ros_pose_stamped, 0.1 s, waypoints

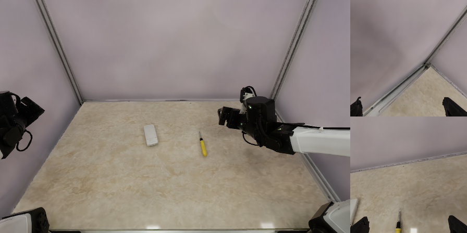R 380 -206 200, 92 20 -35, 11 -96 -27, 90. L 309 539 257, 77 56 -32, 64 -67 36, 90. Camera -166 7 644, 77 0 -64, 0 -100 -1
right_pose: {position: {x: 0.3796, y: -0.2058, z: 0.2001}, orientation: {x: -0.820, y: 0.031, z: -0.553, w: 0.143}}
right_gripper: {position: 0.0900}
left_pose: {position: {x: 0.3088, y: 0.5390, z: 0.2573}, orientation: {x: -0.707, y: -0.399, z: -0.580, w: 0.069}}
left_gripper: {position: 0.0900}

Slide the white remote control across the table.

right_pose: {position: {x: 0.3803, y: -0.1653, z: 0.1979}, orientation: {x: -0.803, y: 0.049, z: -0.577, w: 0.142}}
